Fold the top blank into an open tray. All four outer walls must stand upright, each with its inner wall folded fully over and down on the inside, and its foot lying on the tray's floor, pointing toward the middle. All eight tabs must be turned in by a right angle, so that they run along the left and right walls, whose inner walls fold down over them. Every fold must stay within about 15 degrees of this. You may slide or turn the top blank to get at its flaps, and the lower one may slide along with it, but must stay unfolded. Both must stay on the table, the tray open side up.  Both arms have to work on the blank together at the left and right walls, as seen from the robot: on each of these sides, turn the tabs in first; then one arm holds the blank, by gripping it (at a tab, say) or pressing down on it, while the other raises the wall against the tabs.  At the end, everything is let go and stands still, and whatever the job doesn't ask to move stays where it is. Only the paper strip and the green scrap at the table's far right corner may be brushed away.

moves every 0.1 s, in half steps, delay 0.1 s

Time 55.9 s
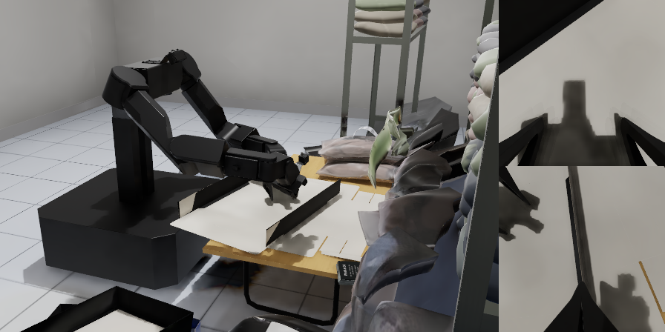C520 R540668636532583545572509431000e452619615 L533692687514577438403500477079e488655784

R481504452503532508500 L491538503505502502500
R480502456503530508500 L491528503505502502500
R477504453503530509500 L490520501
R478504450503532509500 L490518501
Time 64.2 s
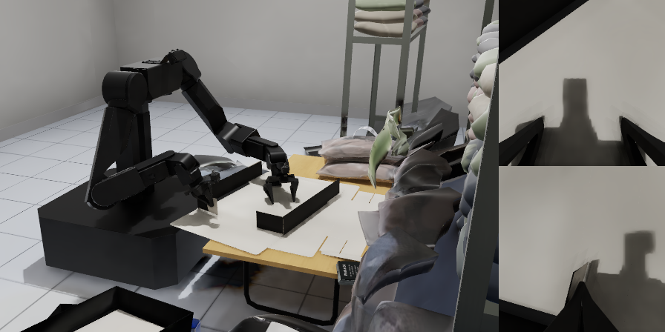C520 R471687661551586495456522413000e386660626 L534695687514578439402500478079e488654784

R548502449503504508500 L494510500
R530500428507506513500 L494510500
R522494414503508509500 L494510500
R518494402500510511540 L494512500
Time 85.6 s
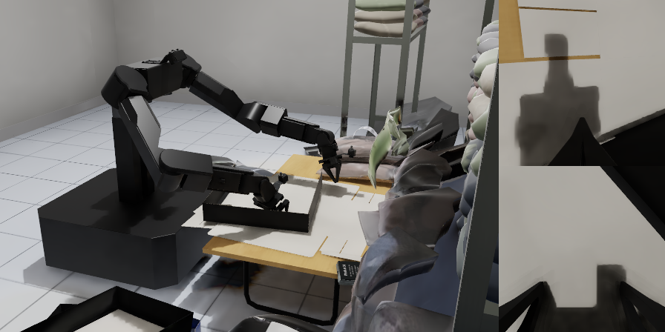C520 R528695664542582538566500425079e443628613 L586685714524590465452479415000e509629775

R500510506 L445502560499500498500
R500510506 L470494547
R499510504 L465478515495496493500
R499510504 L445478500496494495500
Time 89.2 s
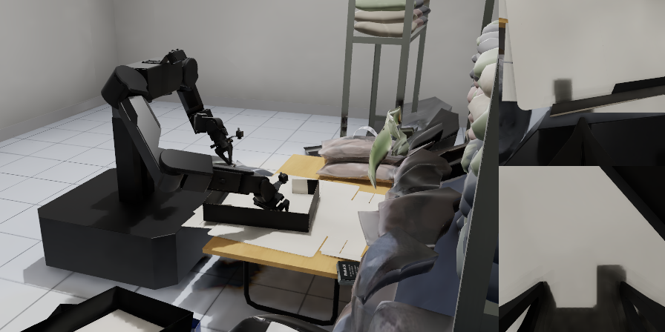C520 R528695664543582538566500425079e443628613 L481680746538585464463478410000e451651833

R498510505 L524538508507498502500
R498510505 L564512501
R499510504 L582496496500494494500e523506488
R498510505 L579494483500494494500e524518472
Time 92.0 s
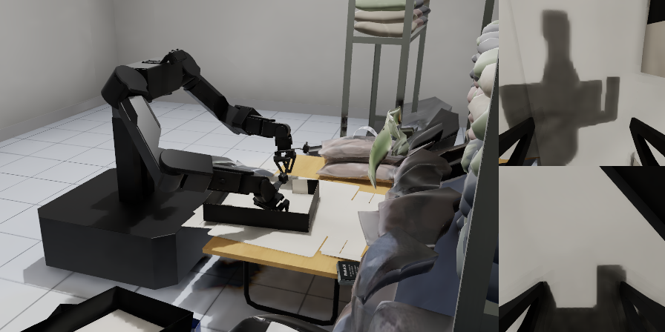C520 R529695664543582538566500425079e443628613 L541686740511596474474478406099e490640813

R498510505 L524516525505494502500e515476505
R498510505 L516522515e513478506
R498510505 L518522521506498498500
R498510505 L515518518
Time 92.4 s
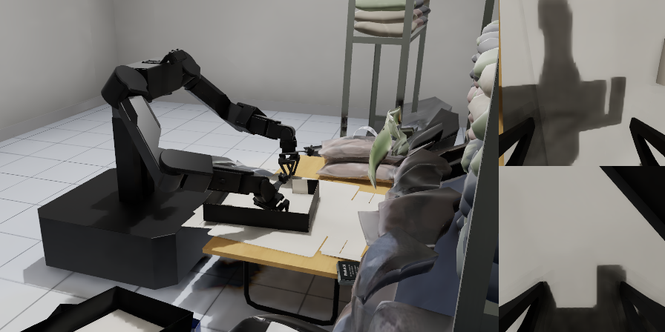C520 R529695664543582538566500425079e443628613 L544690742509597476475478406099e493637813

R498510505 L510516516
R498510505 L507518513
R498510505 L503518509e506492500
R498510505 L501522508e506492500
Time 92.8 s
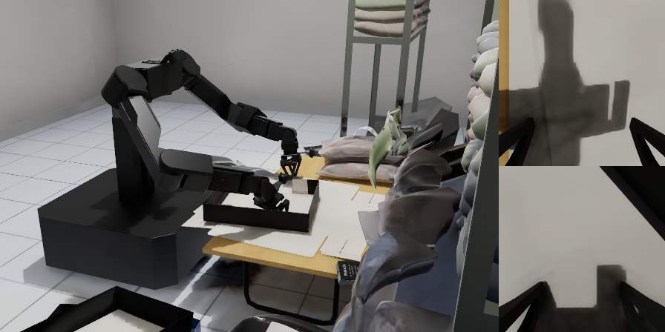C520 R529695664543582538566500425079e443628613 L546692742510596475476478405099e493637813

R498510505 L503518514
R498510505 L506514517
R498510505 L506512517505496502500
R498510505 L506512517505496502500
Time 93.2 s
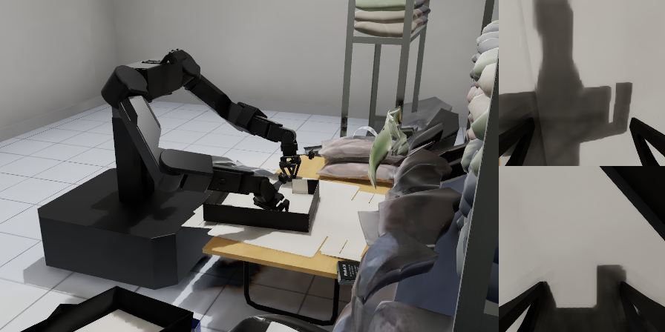C520 R529695664543582538566500425080e443628613 L545693742509596475475478406099e493636813

R498510505 L505514515
R498510505 L505512515
R498510505 L505512515
R498510505 L505512515
R498510505 L505512515
R498510505 L505512515
R498510505 L505512515
R498510505 L505512515
R498510505 L505512515
R498510505 L505512515
R498510505 L505512515
R498510505 L497506503
R498510505 L487502492
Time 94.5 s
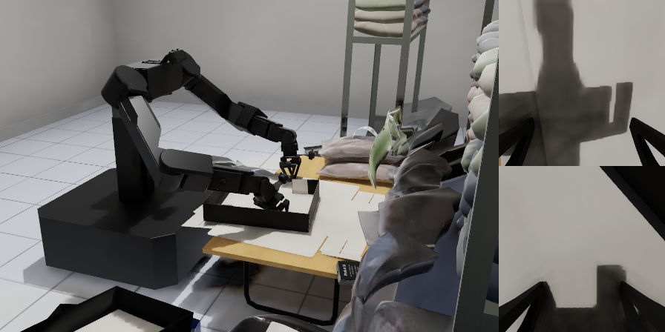C520 R529695664543582538566500425080e443628613 L545693742509597475476478406099e494636812

R498510505 L480502486
R498510505 L475502477
R498510505 L476502475
R498510505 L478500474498506501500
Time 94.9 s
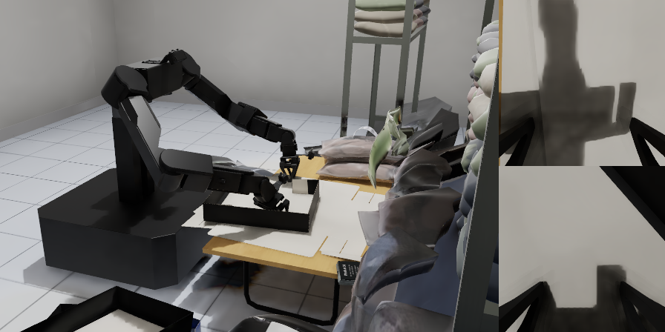C520 R529695664543582538566500425080e443628613 L545694742510597478479480404099e494636812

R498510505 L481500475498506501500
R498510505 L484498480
R498510505 L485496482e508494497
R498510505 L486494479e508492497
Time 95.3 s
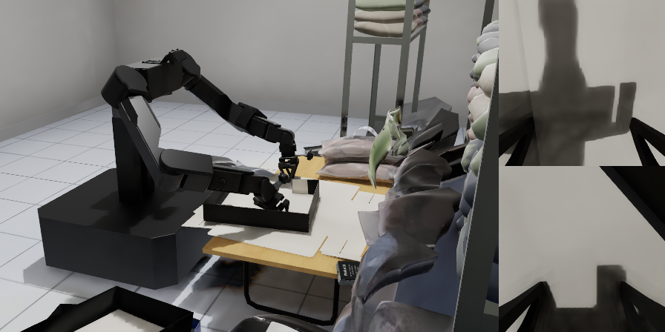C520 R529695664543582538566500425080e443628613 L543694740510597478479480404099e494636811

R498510505 L486492479498506501500
R498510505 L490488478497506499500
R498510505 L488484472497506499500
R498510505 L486482467497506499500
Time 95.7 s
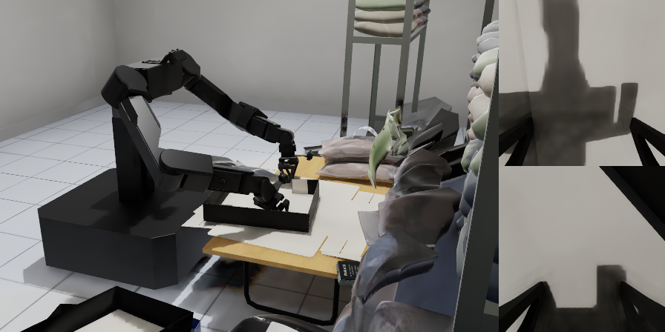C520 R529695664543582538566500425080e443628613 L543694740510597479480481404099e495635811

R498510505 L487468462496506499500
R498510505 L486456456493508498500
R498510505 L491446450494508496500
R498510505 L489442446494510496500e526474484
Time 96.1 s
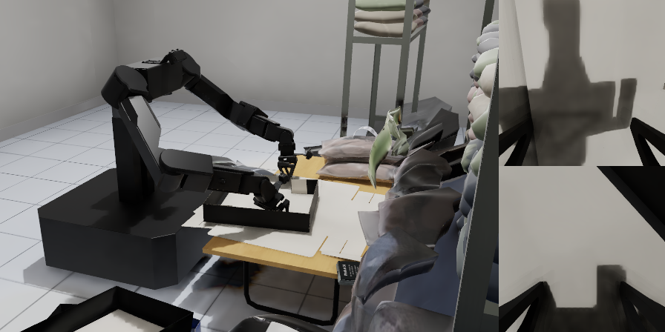C520 R529695663543582538566500425080e443628613 L542691740508598481482482403100e496634810

R496510508 L494456464492510494500e518474498
R494510508 L496472489492512496500
R495510510 L498514511
R495510510 L505548521
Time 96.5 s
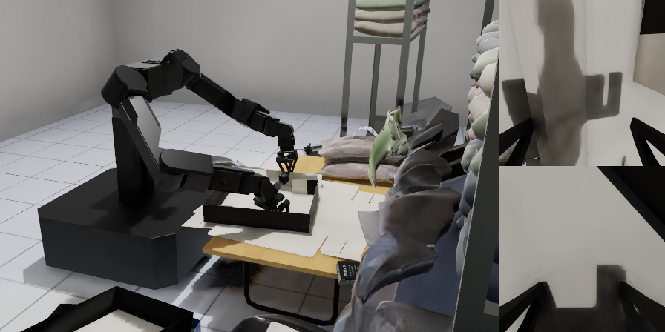C520 R529695663543582538566500425080e443628613 L542686735509597476476479405100e499631809

R494510508 L495546510501496502490
R495510510 L494526502501496504490
R495510510 L497482480492500496480
R495510510 L498458477489498493486
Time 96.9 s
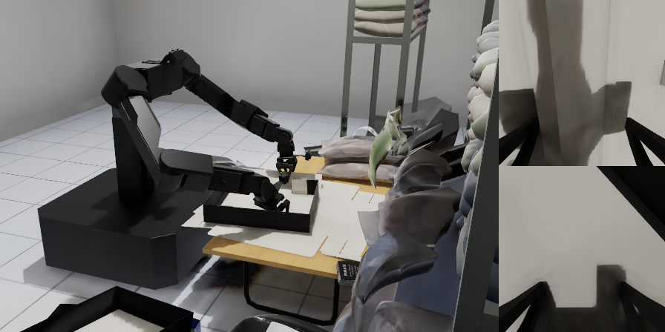C520 R529695663543582538566500425080e443628613 L541693738509597478477480405085e497633811

R495510510 L496448470482498492478
R495510510 L491448463478500491486
R495510510 L487458458478500493479
R495510510 L483464451481500494487
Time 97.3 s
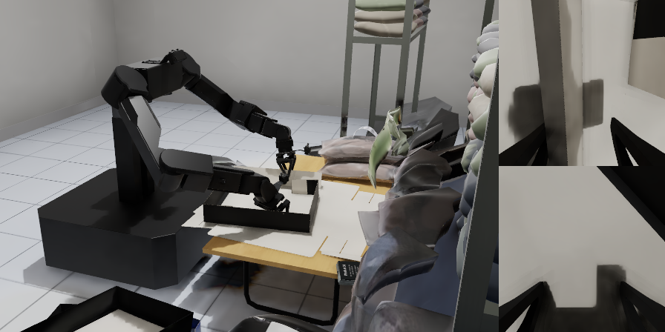C520 R529695663543582538566500425080e443628613 L541686733514594469478473406055e496634811

R495510510 L486474460486500496494
R495510510 L484484455487504500489
R495510510 L488492460487502500489
R495510510 L490494461488500502494
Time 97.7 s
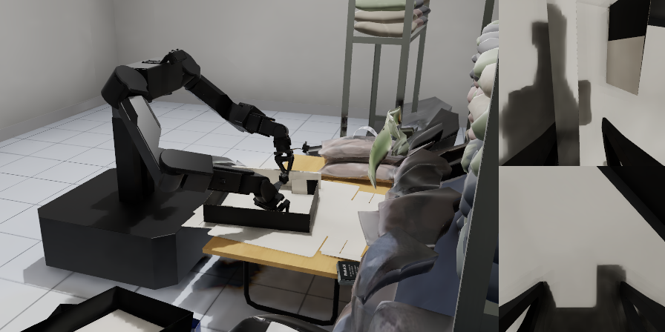C520 R529695663543582538566500425080e443628613 L539683727516591463478467408037e495637809

R495510510 L490494472491500503500
R495510510 L495496479492500501494
R494510508 L498500482494498500494
R495510510 L493504481494500502500
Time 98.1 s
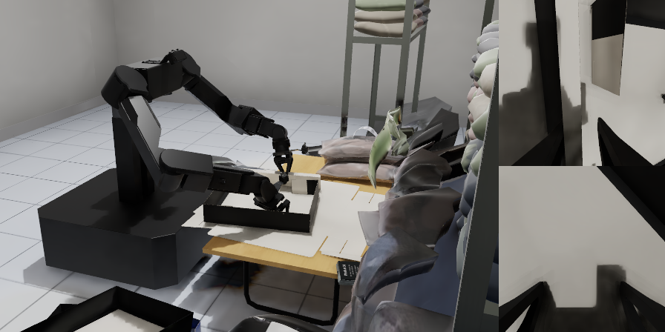C520 R529695663543582538566500425080e443628613 L538683722515590459478462410029e495639807

R495510510 L496500482
R495510510 L500496494496498501489
R495510510 L503492501496498501489
R494510508 L503492503496498499478
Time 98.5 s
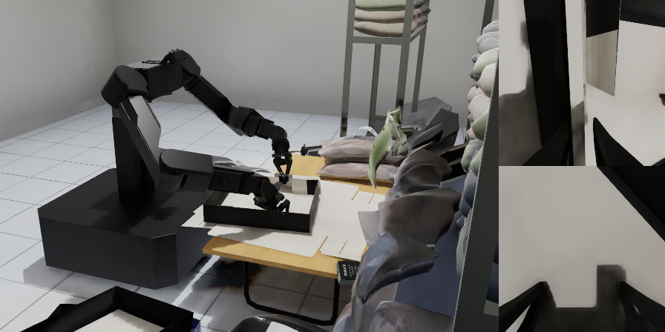C520 R529695663543582538566500425080e443628614 L537684720514589457477461411019e494640806

R495510510 L505496507497498499484
R494510508 L502496506498500501495
R494510508 L500498506
R494510508 L502498506
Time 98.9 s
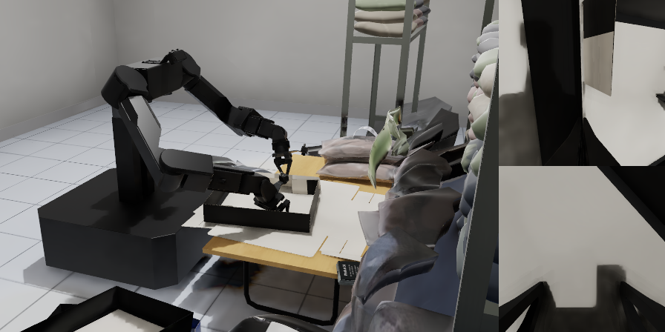C520 R529695663543582538566500425080e443628614 L537683720514589456477460411001e494640806

R494510508 L502498506
R494510508 L502498506
R494510508 L502498506
R494510508 L502498506
R494510508 L502498506
R494510508 L501498504
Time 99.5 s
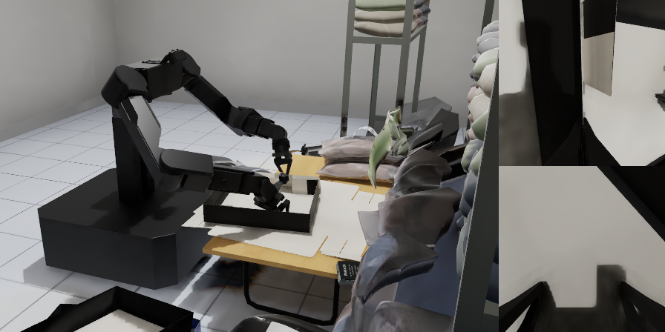C520 R529695663543582538566500425080e443628614 L537683720514589456478459411001e494640806

R494510508 L501498504
R494510506
R494510506
R494510506
R494510506
R494510506 L498486501500498500500
R494510506 L495472498500496500500
R494510506 L493452487505498496500
R494510502 L494438472511502494500
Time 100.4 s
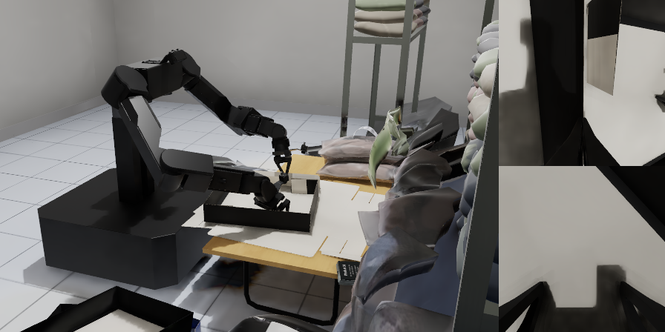C520 R529695664543582538566500425080e444629614 L537682722514590458482461410001e495639806

R494510502 L494434441518506490500
R494510502 L489444421521508488500
R494510500 L483466400523510488500
R494510502 L484486402528508488500
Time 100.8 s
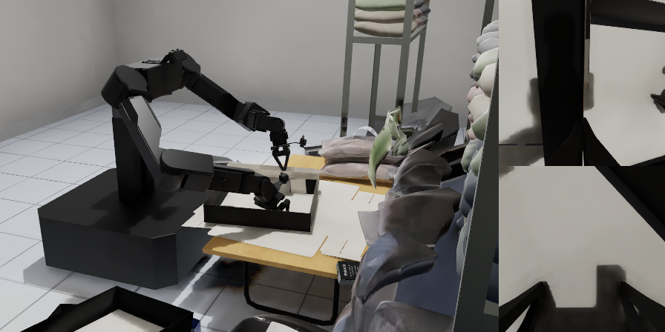C520 R529695664543582538566500425080e444629614 L535673716517595472482475405001e503632797

R494510502 L489500434519506493500
R494510502 L491512444521506493500
R494510500 L494524453528502490500
R494510500 L492530448528506490500
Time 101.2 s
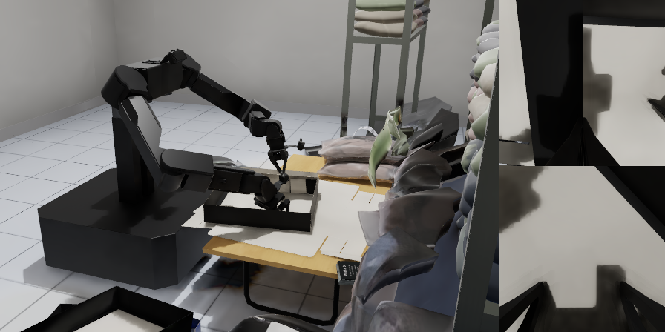C520 R529695664543582538566500425080e444629614 L533675706521597488480492402001e510626781

R494510500 L493524456521506493500e515468416
R494510502 L498502475508504497518e510474462
R494510502 L501476478495504498518
R494510502 L500458489483504500538
